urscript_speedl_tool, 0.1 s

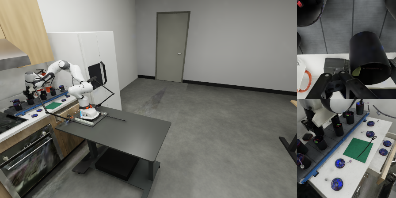R -1497 765 1617, -42 90 14, -37 -3 -93, 62. Camera 1081, 0 45 89, 100 0 0

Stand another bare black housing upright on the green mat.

speedl(in_tool([0.075, -0.040, -0.204, -0.12, 0.03, -0.01]), a=5)
rq_move(186)
